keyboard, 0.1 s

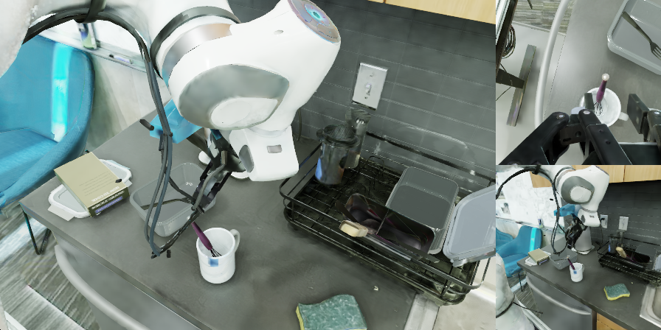R -71 455 450, -41 89 18, 35 -3 94, 40. Camera 695, 0 66 75, 100 0 0

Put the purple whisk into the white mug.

-
